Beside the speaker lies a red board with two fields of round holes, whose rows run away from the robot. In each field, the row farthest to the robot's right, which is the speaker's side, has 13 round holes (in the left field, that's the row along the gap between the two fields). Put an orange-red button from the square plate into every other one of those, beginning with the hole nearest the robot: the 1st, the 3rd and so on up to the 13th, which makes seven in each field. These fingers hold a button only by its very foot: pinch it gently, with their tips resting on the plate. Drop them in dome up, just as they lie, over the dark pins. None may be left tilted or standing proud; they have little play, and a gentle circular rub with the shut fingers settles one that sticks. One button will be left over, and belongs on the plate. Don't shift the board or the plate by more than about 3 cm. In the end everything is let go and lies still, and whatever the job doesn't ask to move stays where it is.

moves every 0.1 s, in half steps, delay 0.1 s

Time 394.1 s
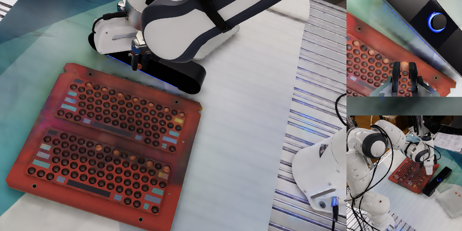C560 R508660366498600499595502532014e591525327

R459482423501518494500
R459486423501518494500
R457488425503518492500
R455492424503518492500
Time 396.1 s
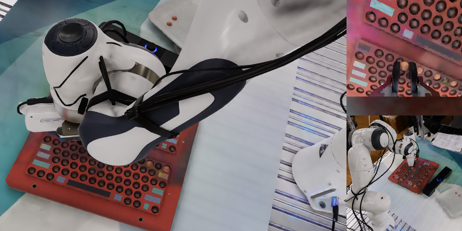C560 R484676327500600500598500517014e572537315

R496500497
R492500499
R488502500
R488500500
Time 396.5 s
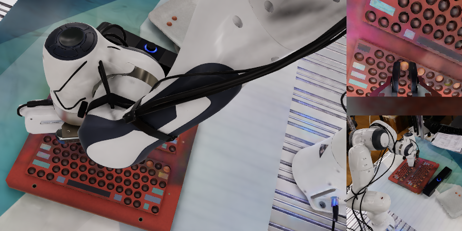C560 R483677327500600500598500517014e571538314

R490498500
R492494501
R494492499
R498492500
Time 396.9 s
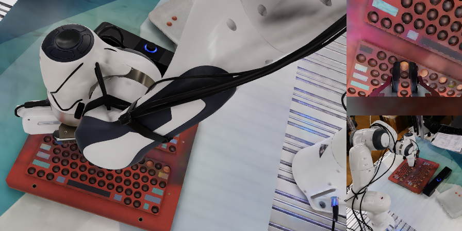C560 R482677327499600500599501516014e570539314

R500494500
R504496501
R506496501
R506498501
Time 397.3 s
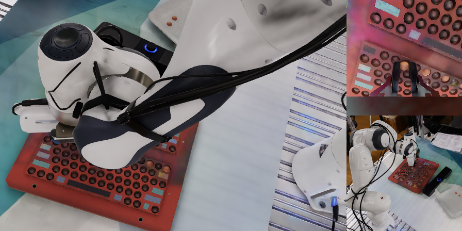C560 R481677327499600500599501515014e570539314

R506498501
R504496503
R504496503
R501496504
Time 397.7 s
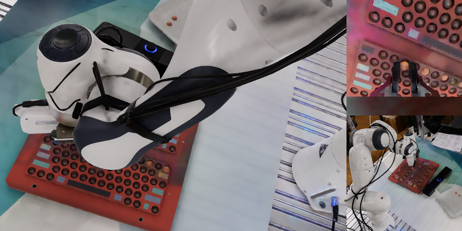C560 R482677327500600500599500515014e570539314

R502498502
hold
hold
hold
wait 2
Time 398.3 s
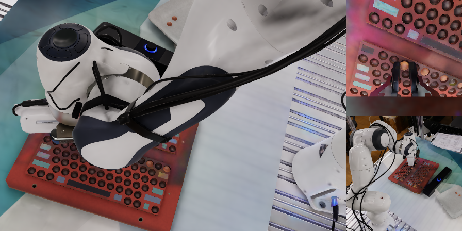C560 R482677327500600500599500515014e570539314

hold
hold
hold
hold
R502498500
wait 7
R502500502
R504500503
R504500503
hold
hold
hold
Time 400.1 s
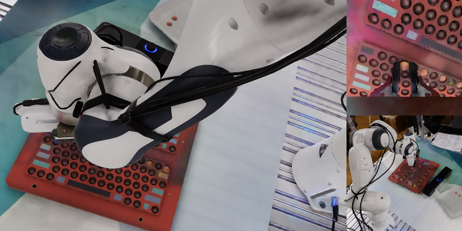C560 R482676327500600500599500515014e570539314

hold
hold
R498500502
R496502501
R496502501
R496502501
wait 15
R500502500498500500514
R500500500498500500509
R502480502
